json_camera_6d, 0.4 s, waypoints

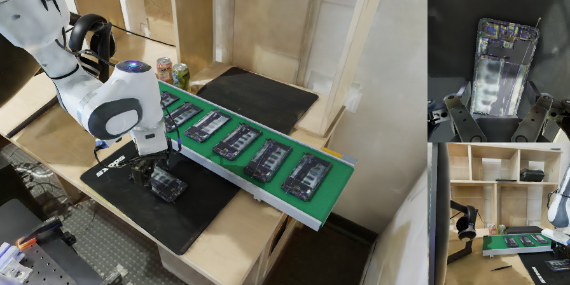R -160 99 829, 0 74 67, -45 60 -66, 81. Camera 646, -1 -74 -67
{"arm": {"position": [-0.160, 0.099, 0.829], "rotation": [0.894, 0.298, -0.334, -0.447, 0.601, -0.663], "gripper": 0.081}}

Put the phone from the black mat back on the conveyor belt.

{"arm": {"position": [-0.157, 0.108, 0.834], "rotation": [0.801, 0.396, -0.449, -0.598, 0.541, -0.591], "gripper": 0.088}}
